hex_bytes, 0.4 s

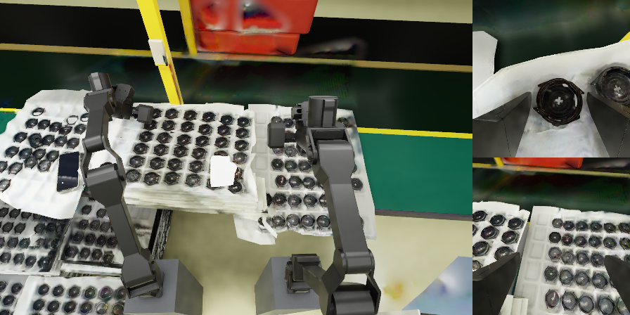R 172 580 449, -4 65 76, 100 2 4, 86. L -361 758 664, 18 78 60, 97 -3 -25, 54. Camera 848, 1 85 53, 100 -1 0

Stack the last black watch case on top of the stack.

8008008008008008000008028037FE8087FC7F76D4
